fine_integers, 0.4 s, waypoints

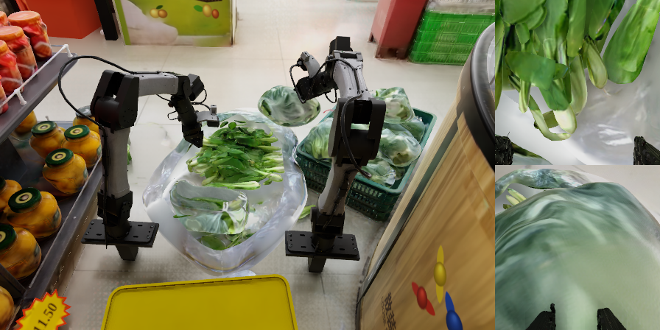R 377 -215 410, 52 57 -63, 68 -73 -9, 19. L 363 120 213, 9 -23 -97, -97 -24 -4, 64. Camera -532 -103 917, 74 4 -67, 6 -100 1
37705,-21481,41014,-23777,-8770,-10662,1915,36255,12001,21315,23585,-18555,3281,6450

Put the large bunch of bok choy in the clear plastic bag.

39899,-26796,43120,-24578,-6703,-13325,588,37589,13656,16201,27608,-17626,2637,6502
